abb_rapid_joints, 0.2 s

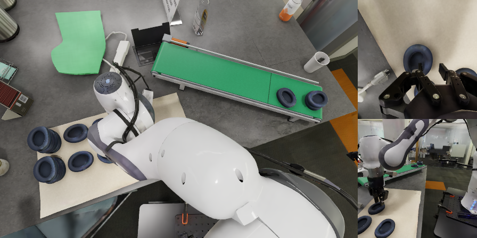R joints 12 29 22 -112 -14 138 -46, 516 339 64, -1 1 -100, -100 5 1, 43. Camera 291 202 818, 32 -9 -94, -1 -100 9
MoveAbsJ [12.5,28.8,21.5,-111.9,-13.9,138.4,-46.3], vmax, fine, tool0;
g_MoveTo 42.9;

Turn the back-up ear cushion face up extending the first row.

MoveAbsJ [13.0,28.3,20.9,-112.4,-14.5,138.4,-45.6], vmax, fine, tool0;
g_MoveTo 43.7;
